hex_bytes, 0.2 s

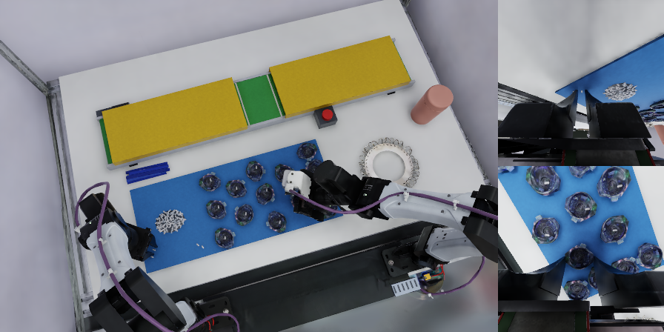R 145 1029 218, -64 76 11, 18 1 98, 58. L -257 1036 93, 1 100 -1, 33 1 94, 15. Camera 1052, 0 96 29, 100 0 0

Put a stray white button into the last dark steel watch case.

78C8017828077EC809CD480A80581C800800800FFF
